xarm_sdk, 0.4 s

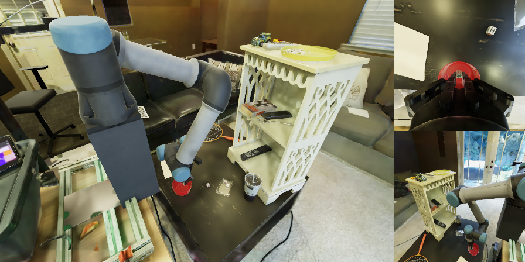R 253 109 63, -15 -2 -99, 17 -99 0, 15. Camera -8 -514 907, 40 71 -58, 86 -51 -3
arm.set_servo_cartesian([252.9, 108.9, 62.5, -179.8, 8.7, 9.9])
arm.set_gripper_position(147)

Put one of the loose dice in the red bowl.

arm.set_servo_cartesian([249.2, 108.0, 36.9, -179.8, 8.7, 9.9])
arm.set_gripper_position(30)
